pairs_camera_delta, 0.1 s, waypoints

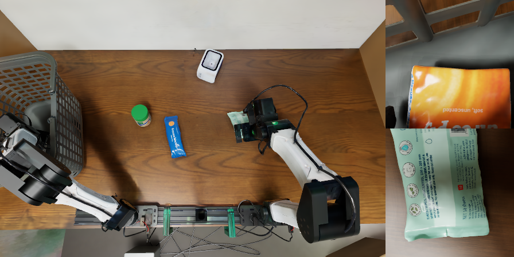R 223 11 847, -5 1 100, 99 -16 5, 97. L -619 83 853, -49 28 83, 8 -93 36, 77. Camera 871, 0 -35 -94

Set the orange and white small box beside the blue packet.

R: position x=-5 y=-27 z=-1 rotation rx=+1.1 ry=-0.6 rz=+0.8 grip=+1 | L: position x=-1 y=-2 z=+3 rotation rx=+0.6 ry=+0.4 rz=+0.5 grip=-1
